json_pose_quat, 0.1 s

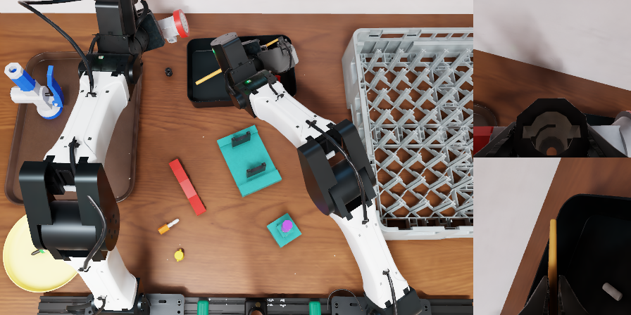R 592 -14 88, 82 -28 -50, -57 -38 -73, 5. L 569 238 218, 83 -3 -55, 14 -95 27, 36. Camera 29 38 898, 34 1 -94, 1 -100 0
{"right": {"position": [0.592, -0.014, 0.088], "rotation": [0.162, -0.681, 0.534, -0.474], "gripper": 0.005}, "left": {"position": [0.569, 0.238, 0.218], "rotation": [0.085, 0.872, 0.127, 0.466], "gripper": 0.036}}

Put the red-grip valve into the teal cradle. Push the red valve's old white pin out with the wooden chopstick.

{"right": {"position": [0.595, -0.016, 0.071], "rotation": [0.146, -0.679, 0.539, -0.476], "gripper": 0.000}, "left": {"position": [0.568, 0.237, 0.216], "rotation": [0.084, 0.873, 0.126, 0.463], "gripper": 0.000}}
